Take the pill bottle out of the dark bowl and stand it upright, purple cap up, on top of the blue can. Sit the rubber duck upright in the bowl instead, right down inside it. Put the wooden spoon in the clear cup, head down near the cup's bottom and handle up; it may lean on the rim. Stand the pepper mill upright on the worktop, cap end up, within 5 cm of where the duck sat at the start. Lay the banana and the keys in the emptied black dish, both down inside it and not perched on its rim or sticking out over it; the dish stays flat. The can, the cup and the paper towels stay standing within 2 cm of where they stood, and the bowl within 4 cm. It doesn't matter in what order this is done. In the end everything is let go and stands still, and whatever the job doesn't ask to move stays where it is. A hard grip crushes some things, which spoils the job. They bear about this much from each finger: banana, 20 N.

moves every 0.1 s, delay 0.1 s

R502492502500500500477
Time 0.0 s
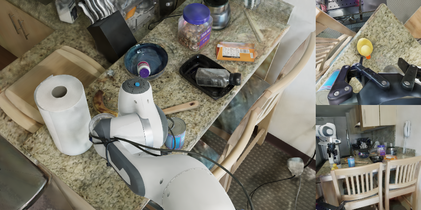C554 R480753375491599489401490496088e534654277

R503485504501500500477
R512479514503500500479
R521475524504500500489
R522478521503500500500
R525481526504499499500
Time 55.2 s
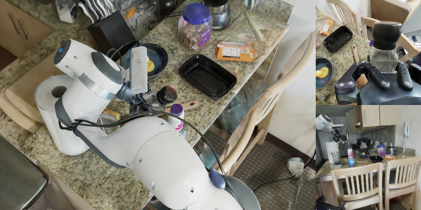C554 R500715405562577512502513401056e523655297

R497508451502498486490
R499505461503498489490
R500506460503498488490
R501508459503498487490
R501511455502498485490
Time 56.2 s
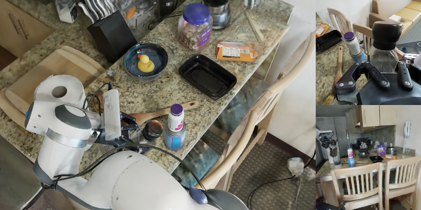C554 R494726377580558514511509401056e521655288

R499519474501500485490
R499525478501501483490
R499526481500502483490
R497535489499503482490
R496539496498505480490
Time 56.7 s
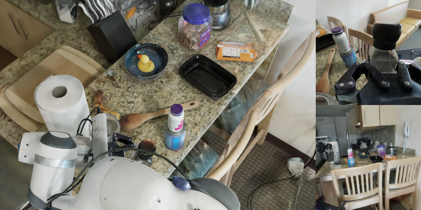C554 R493733368588545513512506401056e518656293

R496532500499505483490
R493532505499505487490
R492528507499505490490
R493522507500505492490
R494517506500504493490
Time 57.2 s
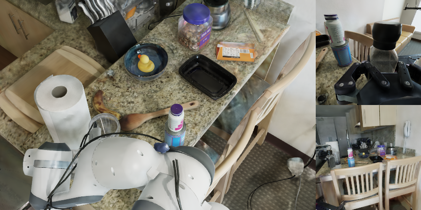C554 R493749367596527508508500400056e510664316

R495511505501503494490
R495507503501502495490
R496504501502501497490
R497502500502501498490
R498501499
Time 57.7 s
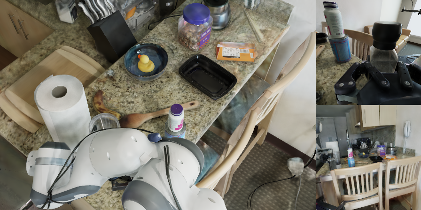C554 R492757369597522504505498400056e506671326

R499500500
R499501500
hold
hold
hold
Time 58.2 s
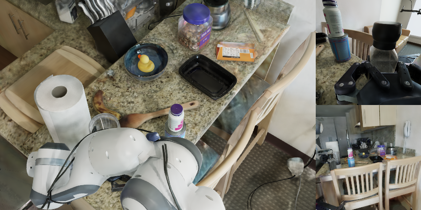C554 R492758369598521504504498400056e506672327

hold
hold
hold
hold
hold
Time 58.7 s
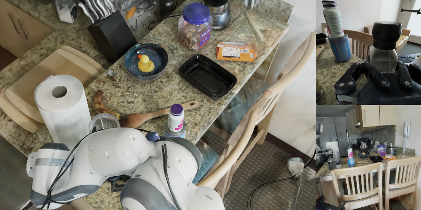C554 R492758369598521504504500400056e505672327

R500501500500499500521
R500501500500499500521
R500501500500500500521
R500500499500500500514
R500499499500500500505
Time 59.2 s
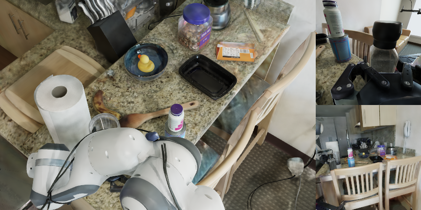C554 R492758369598520504504500400075e505672327

hold
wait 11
R490497499
R480495499
R467492498
R458492497
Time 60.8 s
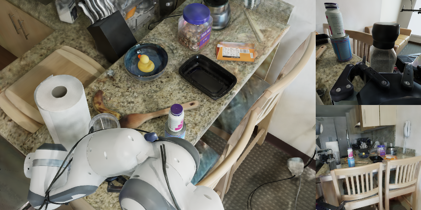C554 R489757369598521505505501400077e504673327

R460490492500502504500
R465488487501503509500
R473480481504504515500
R478471476507505519500
R484465477509505523500
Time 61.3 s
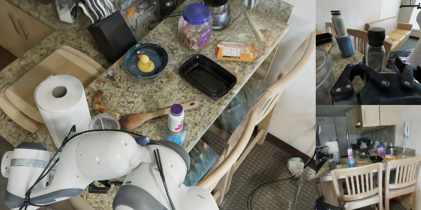C554 R477751366596527507506504400077e501673325

R488463480510505526500
R495465488510506527500
R502468494510507526500
R507473503509508525500
R510477510507508524500
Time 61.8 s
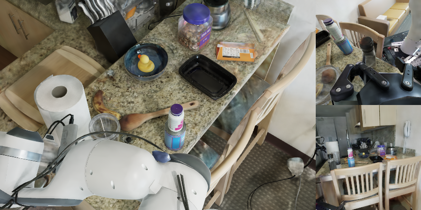C554 R469735359583556504494517402077e510661307

R511482519505510524500
R512485526504511524500
R512490535503512523500
R511493541502513522500
R508498546501514521500
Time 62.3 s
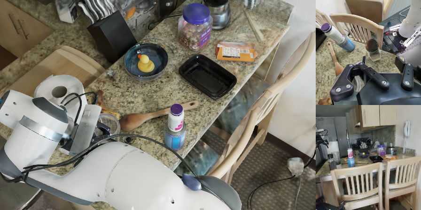C554 R471725367563578499474520406077e519656295

R505500549499514520500
R501503541498511516500
R498505542497511515500
R495509545497511515500
R494510544497511514500
